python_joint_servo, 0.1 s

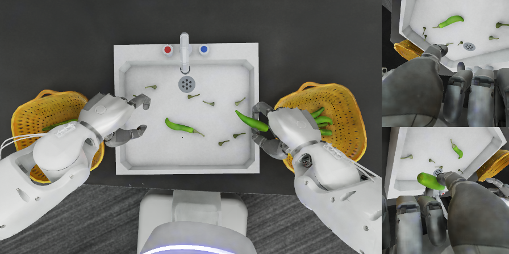R joints 126 -29 -78 113 -29 -34 -1, 432 -147 162, 2 39 -92, -98 18 6, 17, tips -44 -81 194, -42 -105 193, -24 -75 101, -4 -76 95, 16 -83 86. L joints 107 -55 -42 108 -69 -1 -13, 444 118 156, -3 -37 -93, 100 -9 0, 36, tips -47 71 200, -45 114 199, -21 73 101, -1 75 98, 17 80 87. Camera 435 -1 856, -2 1 -100, 1 -100 -1
right.servo_j([2.199, -0.506, -1.364, 1.978, -0.512, -0.593, -0.009])
right.gripper.move(0.017)
right.move_thumb(-0.044, -0.081, 0.194)
right.move_index(-0.042, -0.105, 0.193)
right.move_middle(-0.024, -0.075, 0.101)
right.move_ring(-0.004, -0.076, 0.095)
right.move_little(0.016, -0.083, 0.086)
left.servo_j([1.863, -0.957, -0.738, 1.885, -1.204, -0.021, -0.222])
left.gripper.move(0.036)
left.move_thumb(-0.047, 0.071, 0.200)
left.move_index(-0.045, 0.114, 0.199)
left.move_middle(-0.021, 0.073, 0.101)
left.move_ring(-0.001, 0.075, 0.098)
left.move_little(0.017, 0.080, 0.087)

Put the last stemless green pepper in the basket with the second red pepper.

right.servo_j([2.344, -0.597, -1.505, 1.982, -0.614, -0.500, 0.138])
left.gripper.move(0.038)
